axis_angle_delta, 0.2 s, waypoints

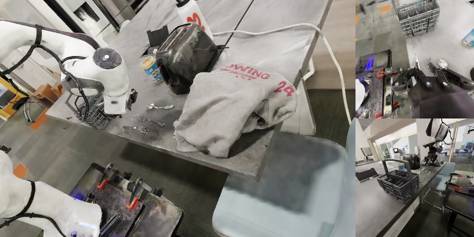R 403 43 102, 2 68 -73, 96 -21 -16, 44. Camera 133 -737 509, 39 70 -60, 48 -71 -52

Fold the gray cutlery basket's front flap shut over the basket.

position: 0.0 3.8 0.4; rotation: 0.31 0.65 -0.70 15.1; gripper: 4.8
